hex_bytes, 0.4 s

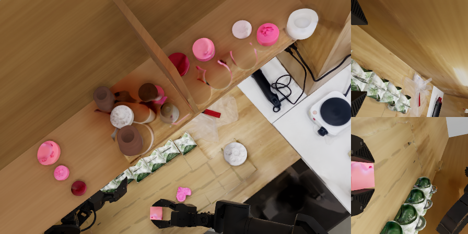R -355 1278 -25, -89 46 4, 5 2 100, 48. L -482 1180 136, 36 57 73, 90 0 -44, 108. Camera 1309, -20 94 26, 98 21 0

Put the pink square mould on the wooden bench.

798809831800800800B07800800800800800800000
